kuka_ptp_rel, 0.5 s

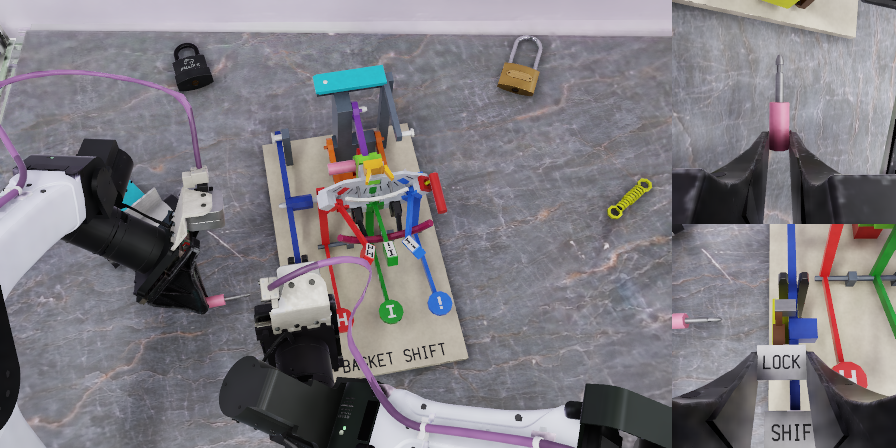R joints 73 105 60 1 56 38, 244 61 109, 91 15 -40, 17 -99 1, 33. L joints -3 107 68 -61 48 68, 274 185 72, -16 -75 -65, -88 -20 44, 13. Camera 5 6 868, 42 1 -91, 0 -100 -1

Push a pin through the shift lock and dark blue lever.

R: PTP_REL {A1 -0.02, A2 0.04, A3 -0.04, A4 0.26, A5 -0.08, A6 -0.04}
R: GRIP(0.0)
L: PTP_REL {A1 -1.89, A2 0.38, A3 0.71, A4 1.43, A5 0.35, A6 -2.29}
L: GRIP(0.0)
